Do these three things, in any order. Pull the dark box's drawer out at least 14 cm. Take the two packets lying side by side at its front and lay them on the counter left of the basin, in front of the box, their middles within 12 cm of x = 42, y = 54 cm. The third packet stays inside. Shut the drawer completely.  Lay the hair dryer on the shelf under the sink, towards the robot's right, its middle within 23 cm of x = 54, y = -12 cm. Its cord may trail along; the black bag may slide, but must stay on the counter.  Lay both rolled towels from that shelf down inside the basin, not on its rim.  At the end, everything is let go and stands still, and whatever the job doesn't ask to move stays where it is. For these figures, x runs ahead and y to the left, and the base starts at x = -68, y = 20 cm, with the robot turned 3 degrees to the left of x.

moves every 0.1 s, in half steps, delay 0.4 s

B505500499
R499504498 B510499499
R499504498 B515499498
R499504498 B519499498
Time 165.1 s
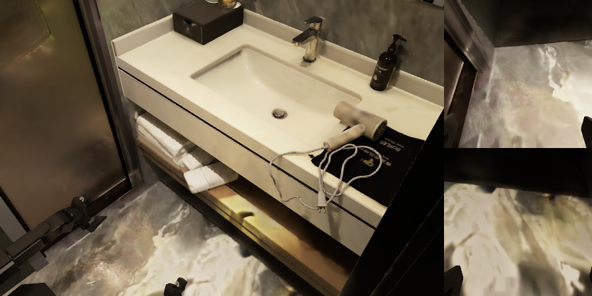C545 R478811377560557556575484436099e408782284 L373808465548554569574517435099e293782380

R499504498 B521499498
R499504498 B521499498
R499504498 B521498498
B521498498
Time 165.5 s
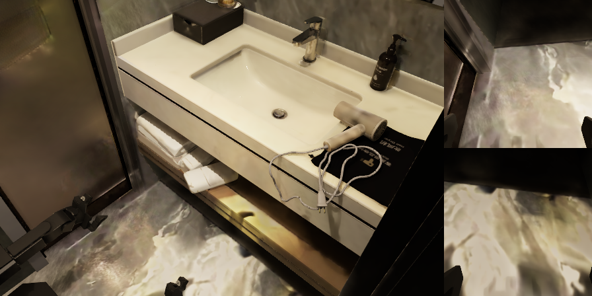C545 R479811378560557556575484436099e408782285 L375808466548554569574517435099e294782381

B521498498
B521498498
B521498498
B521498499
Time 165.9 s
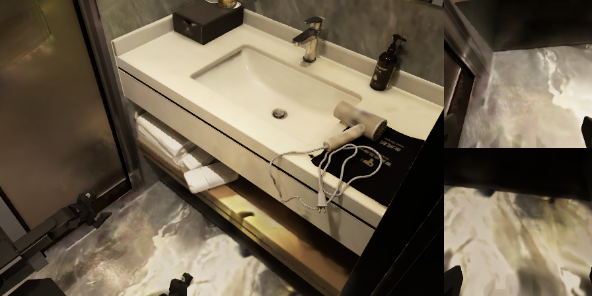C545 R482811381560557555575484435099e412782288 L378808470548554569574517435099e297782385

B521498498
B521498498
B521497498
B521497498
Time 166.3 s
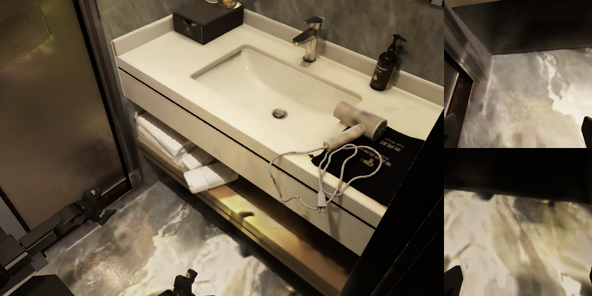C545 R486811384561557555574484435099e415782292 L382808474548554569574517435099e301782389

B521497498
B521498498
B521498498
B521498498
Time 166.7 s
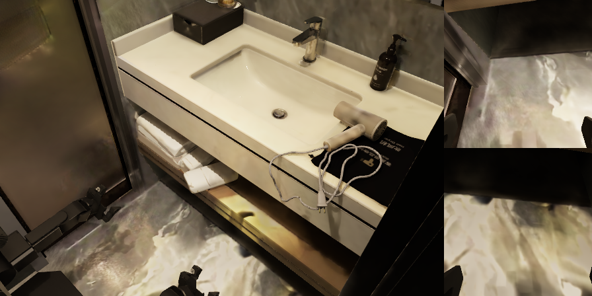C545 R490811387561557555574484435099e418782295 L386808477548554569574517435099e305782393

B521498498
B521498498
B521498498
B521498499
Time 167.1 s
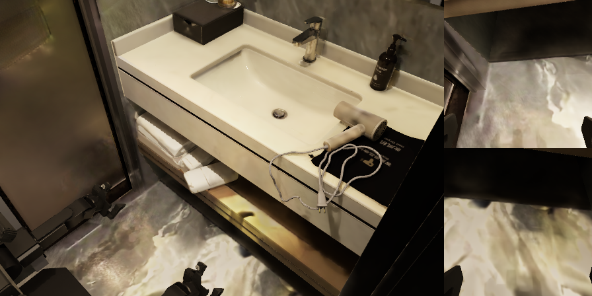C545 R493811390561557555574484434099e422782299 L390808481549554569573517434099e308782397

B520497498
B520497498
B520497498
B521498498
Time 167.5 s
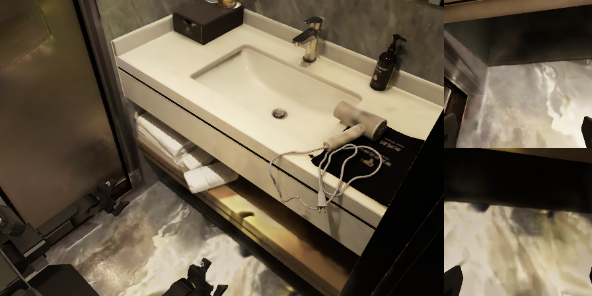C545 R497811394561557554574484434099e425782302 L394808484549554568573517434099e312782400

B521498498
B521498498
B521498498
B521498498
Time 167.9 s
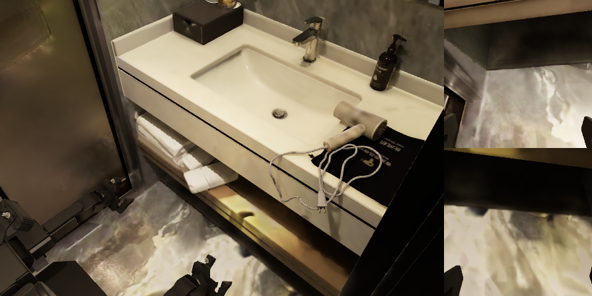C545 R501811396561557554573484434099e428782305 L398808488549554568573517434099e316782404

B521498498
B521498498
B521497498
B521497498
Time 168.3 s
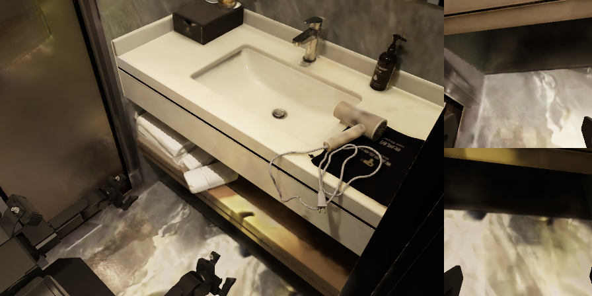C545 R504811400562557554573484434099e432782309 L402808491549554568573517434099e319782408

B521497498
B521498499
B521498498
B521498498
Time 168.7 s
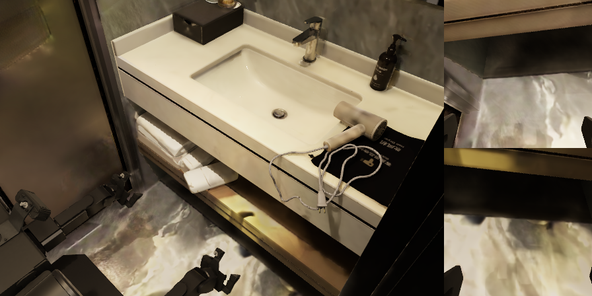C545 R508811403562557554573484433099e435782312 L406808495550554568572517433099e323782412

B521498498
B521498498
B521498498
B521498498
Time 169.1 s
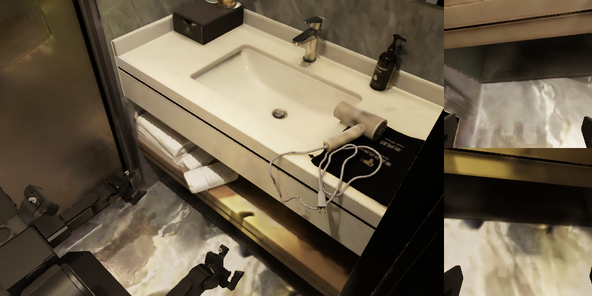C545 R512811406562557554573484433099e439782316 L411808498550554568572517433099e327782416

B521498498
B521497498
B516498499
B511498500
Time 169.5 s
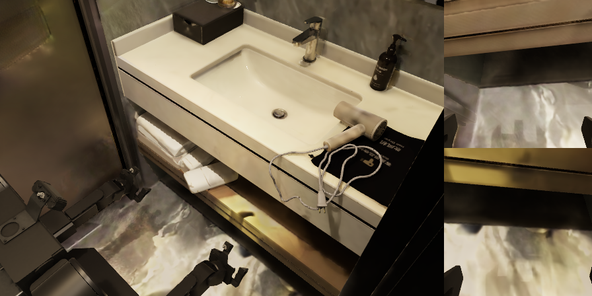C545 R516811409562557553572484433099e442782319 L415808502550554568572517433099e331782419

B506498500
hold
hold
hold
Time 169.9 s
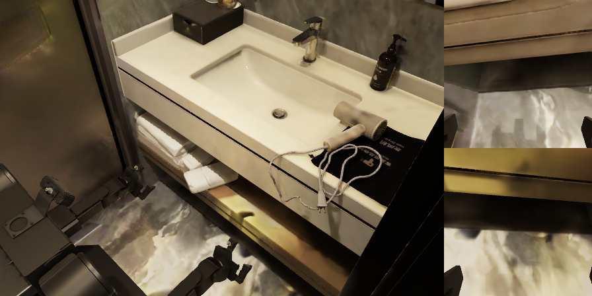C545 R519811412562557553572484433099e445782322 L419808505550554567572517433099e334782422

R482484519500502503500 L504492502497500500500
R464468538500504506500 L508484500496500501500
R450450558505502506500 L515474502496500498500
R445432574511500503500 L521462505497500497500
R453428567510502502500 L521458505497500497500
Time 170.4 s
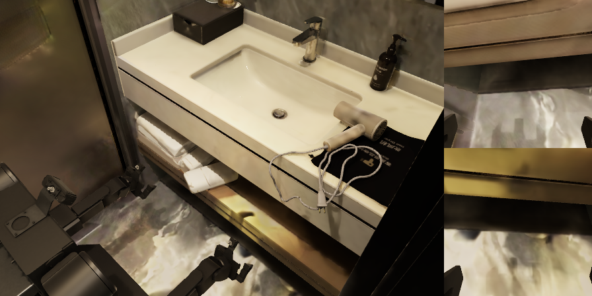C545 R520811412562558552572484432099e445782323 L419809505550555567572517433099e335782423

R456434561508502503500 L521462502496500496500
R454436563510504505500 L523464501496500496500
R452434563510504505500 L523464501496500496500
R452436563507502505500 L523464501496500496500
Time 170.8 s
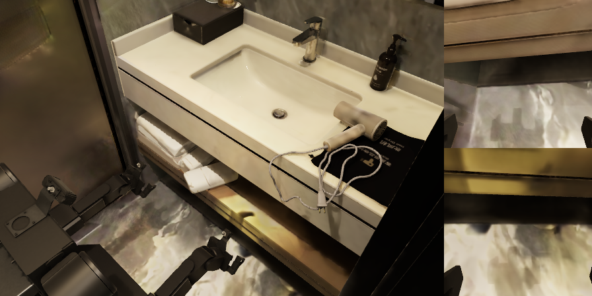C545 R511806420560564548570487430099e441784331 L420806505548560564572516432099e336782424

R453434561508502503500e503496548 L521462505496498496500
R454434560510504505500e510494547 L521464502496498496500
R455436557507500502500 L521462502496500496500
R454440560507502505500 L520464501496500496500
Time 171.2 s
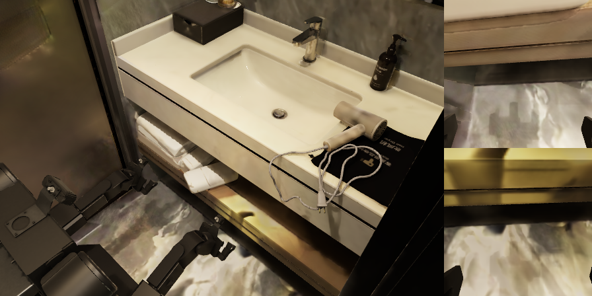C545 R503800428559567546568490427099e438785339 L422803505547563562572513432099e339782426

R449440565507504507500 L518462505496498496500
R451442566508504506500e517484560 L520464504496498496500
R454454568505504506500e528480558 L521464502496500496500
R461468567497500503500 L520464504496500496500
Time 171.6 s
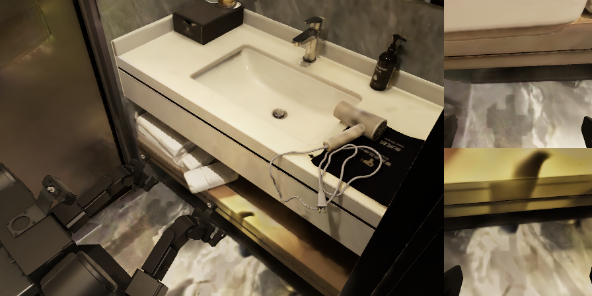C545 R494791438557569544565494425099e438783350 L424798505546566559572511432099e342781428

R481488539e521484538 L514472504e517498507
R466486546501500507500e515482540 L515472502499498496500
R479490527e524486524 L510482499e513500502
R495492515e531488510 L511480503e511500503
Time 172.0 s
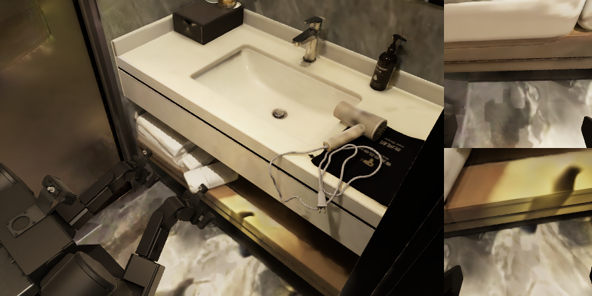C545 R487782449557571542562498421099e440780361 L426794505545569556573508432099e345781430

R486492532497502503500 L511476503499500496500
R498496521e526482525 L510480502e512498505
R498494518e532484514 L511478503e511498503
R480490534499500501500 L511478501497498497500
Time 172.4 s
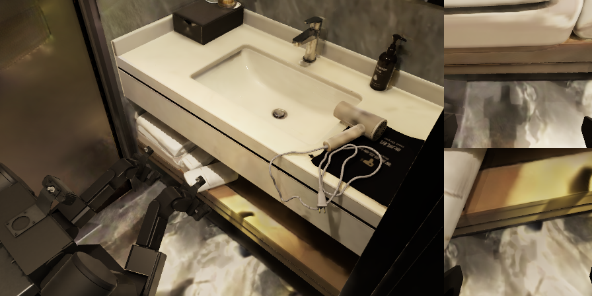C545 R482781455554573543561501421099e443777366 L427792505545569556573507432099e347781431

R496498522e523480525 L511480501e514498504
R487494542497504503500 L518470502
R483490532e518478532 L513478502e512498505
R488496519e523482517 L510484499e510500502
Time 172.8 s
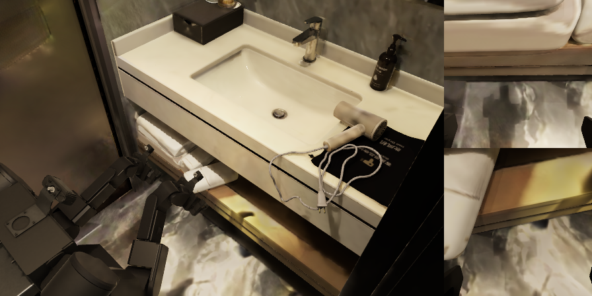C545 R480780459553575540559501420099e447774372 L427791505544572554573506432099e348780432

R484496536499500501500 L513480499497500497500
R497500527e517476528 L513480499e515498505
R496500517e523478520 L515478502e514498504
R483492535499500501500 L513478499499500496500
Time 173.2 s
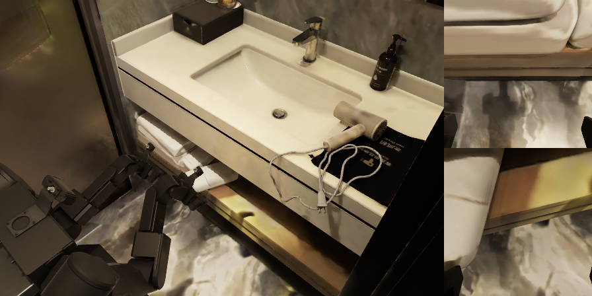C545 R478779464553576538557501418099e450770377 L429789506545571554573506432099e349780433

R492498526e511474530 L510482499e512498505
R493498519e517476522 L513480502e511498503
R486492529499500501500 L511478501499500496500
R490498528 L513480499
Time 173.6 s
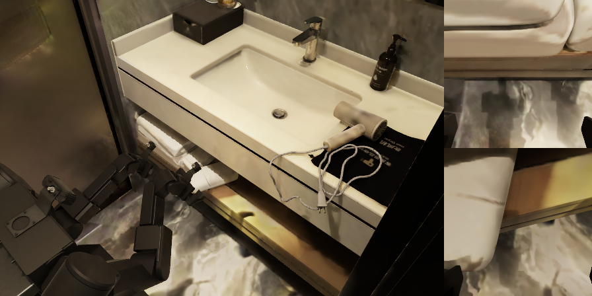C545 R476780469553577536556500417099e453766382 L429788505544573552573505432099e350780434

R492498521e510474526 L513480502e513498502
R482496527500502506500e507468532 L511480501499500496500
R496490522e513470526 L509484498e513500502
R497496524497502500500 L513478502
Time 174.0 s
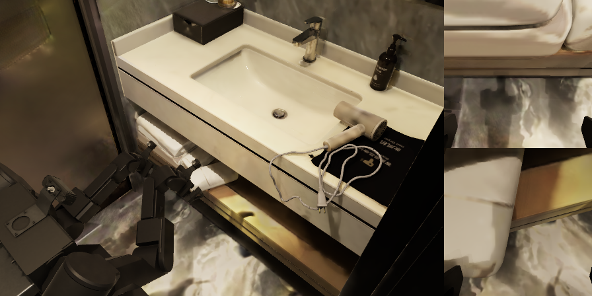C545 R476780473552578533554499416099e455761387 L430786506544573552573504432099e351779435

R488496519e503478521 L510482502e513498502
R482498522498500504500 L510482502500498497500
R491490519e506476522 L507486502e510498502
R492494512 L508484500
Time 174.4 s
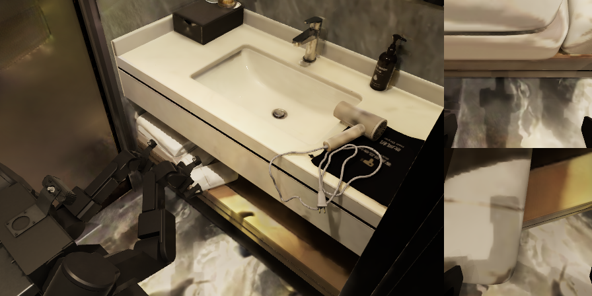C545 R475780476551580532553500415099e457756392 L431785506544574551573503432099e352779435

R495490507 L507488499
R497496503 L507488499
R497496503 L507488499
R497496503 L506490500
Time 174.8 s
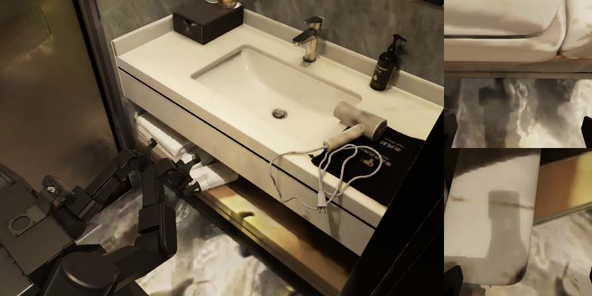C545 R473781479549581531552501415099e457753394 L431785506544574551574502433099e353779435

R497496503 L506492500
R499496501 L504494499
R500496503 L503496500
R500496503
R499496501
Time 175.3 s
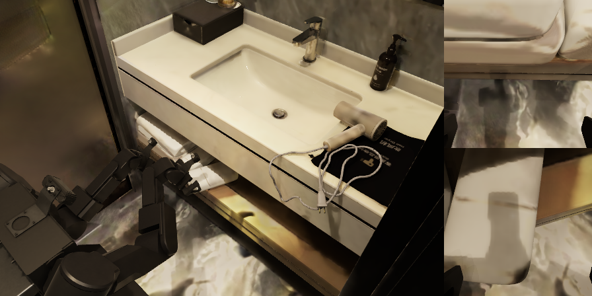C545 R473780479549581531553501415099e457753395 L432784506545574551574502433099e353779436

hold
hold
B504503500
B507507500
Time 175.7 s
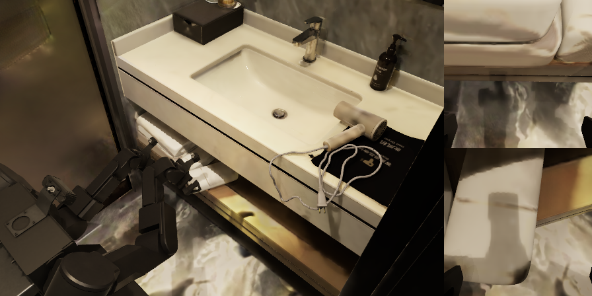C545 R473780479549581531553501415099e457752395 L432783506545573551574502433099e354779436

B509511499
B511514499
B512516500
B512516500
B512516500
B512516500
B512516500
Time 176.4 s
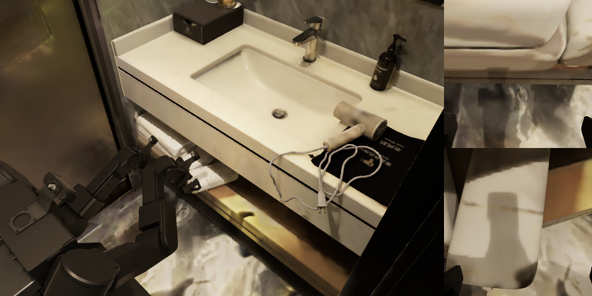C545 R472780482550581531553501415099e457752398 L432783509545573551574502433099e354779439

B512517500
B512517500
B512517500
B512517500
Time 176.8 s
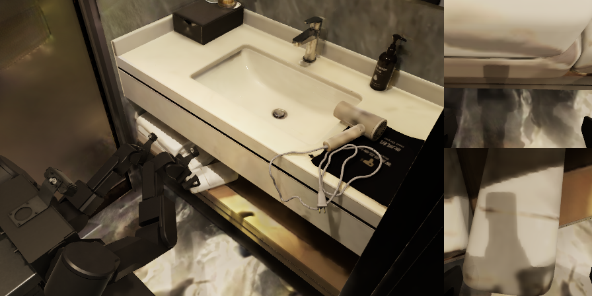C545 R472780486550581531553501415099e456752402 L431783513545573551574502433099e353779443

B512516500
B509512500
B506508500
B504505500
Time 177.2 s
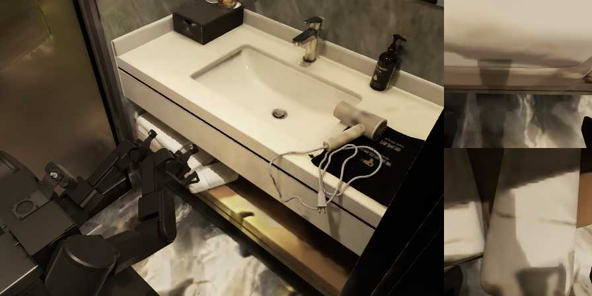C545 R471780491550581531553501415099e455752407 L430783517545573551574502433099e352779447

hold
hold
hold
hold
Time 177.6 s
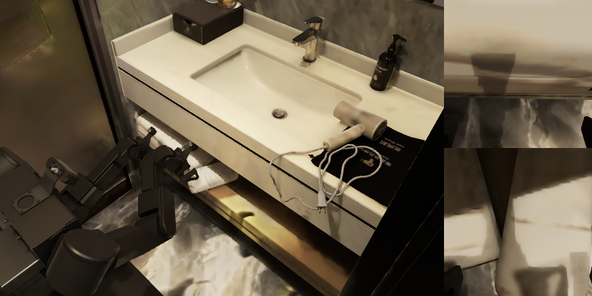C545 R470780494550581531553501415099e455752410 L429783521545573551574502433099e351779451

R528504499508504506500
R558506496516510512500
R567508488516512515500
R579522483514512512500
R583530484512512511500e533506470
R559528485505510509500e528500480
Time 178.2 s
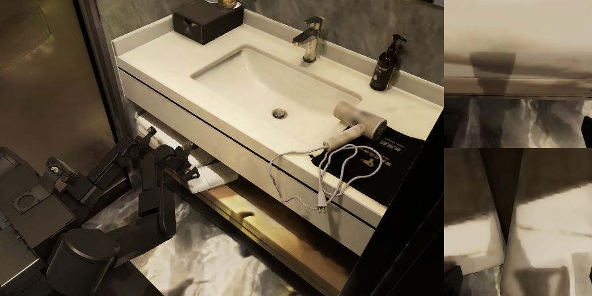C545 R472779496548580535552506415099e455753410 L429783521545573551574502433099e351779451

R550532490497506500500
R541540501
R534548499494506503500
R523538498496504504500
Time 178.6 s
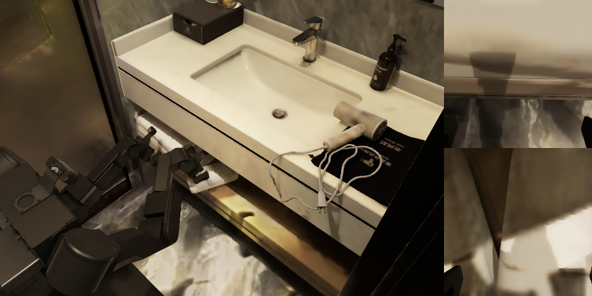C545 R482781497542580542547521414099e457755406 L429783521545573551574502433099e351779451

R510530502496502504500e510486508
R507524507e511484509
R517518504
R517526495
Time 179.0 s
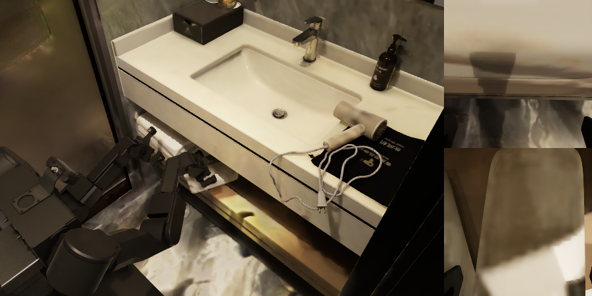C545 R489787497545579542545520413099e459755405 L429783521545573551574502433099e351779451

R510528496
R510526499
R507524502
R504516502e508488506
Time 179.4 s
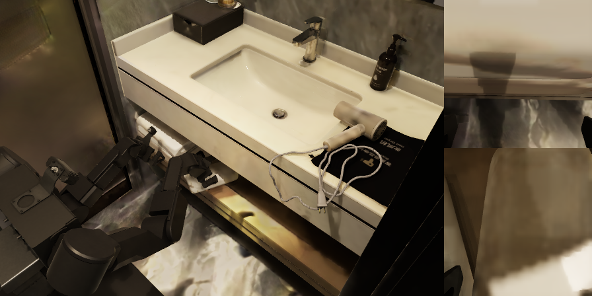C545 R490789498544579542546520413099e460753407 L429783521545573551574502433099e351779451

R500512500e510490505
R510506496
R512510492
R510510491
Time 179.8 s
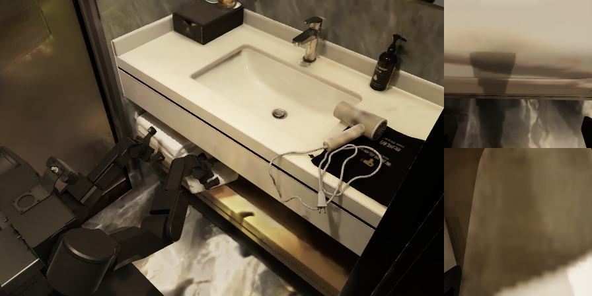C545 R490793499543580542545521413099e460752407 L429783521545573551574502433099e351779451

R510510491
R509508495
R507504496
R504502496
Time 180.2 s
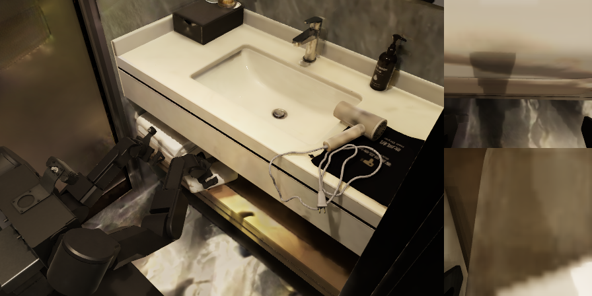C545 R490792500543580542546521413099e460751408 L429783521545573551574502433099e351779451

hold
hold
R503500500500500500460
R503500500500500500460
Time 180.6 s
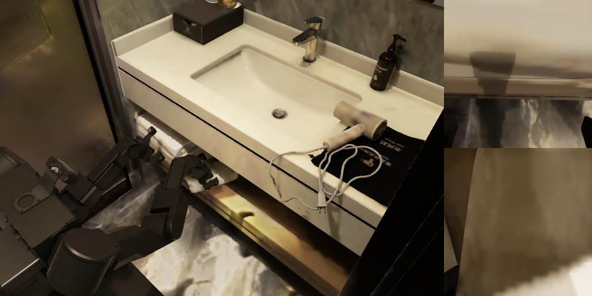C545 R491793499543580541545520413099e460751408 L429783521545573551574502433099e351779451

R503500497500502500460
R503500497500502500460
R501500499500500500460
R500500500500500500460
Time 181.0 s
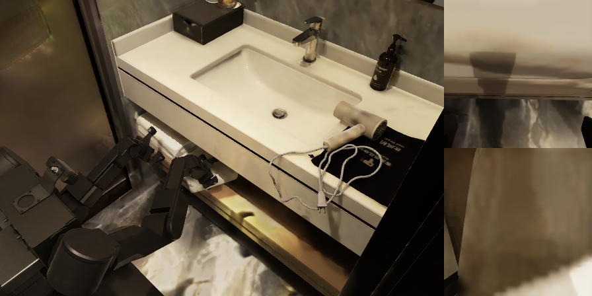C545 R491793499543581541545520413082e460751408 L429783521545573551574502433099e351779451

R499478484500498500490
R497456470
R500452452503488492490
R489468443503478492490
